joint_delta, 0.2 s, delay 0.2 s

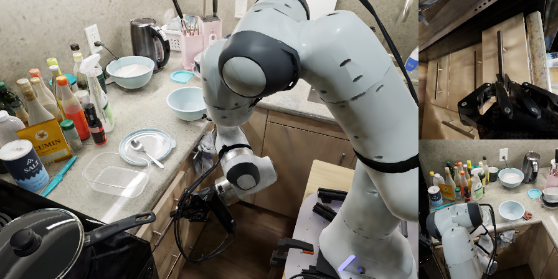R joints 11 42 -16 -143 141 108 -64, 484 54 -87, 72 50 -48, 55 0 83, 13. Camera 167 482 674, 32 -69 -65, -91 -42 0

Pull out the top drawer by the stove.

R523411481399422620582487
